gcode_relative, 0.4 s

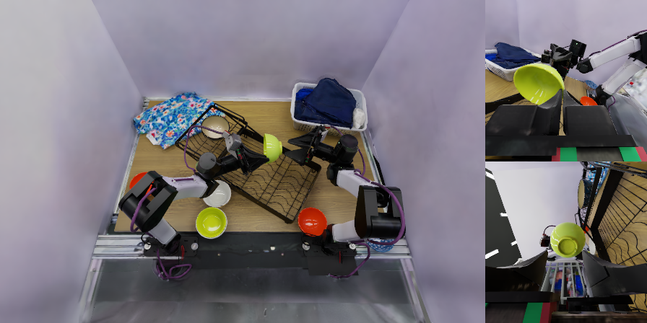R 311 -145 227, 45 89 -1, -3 0 -100, 76. L 256 -49 240, 27 -93 26, -93 -18 32, 4. Camera -162 36 949, 49 -1 -87, 0 -100 1

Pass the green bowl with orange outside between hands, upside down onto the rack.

T1 G91 G1 X-3.8 Y17.2 Z-6.5 A-1.6 B0.1 C-3.9 S77.1
T2 G91 G1 X0.0 Y0.0 Z0.0 A0.0 B0.0 C0.0 S0.0
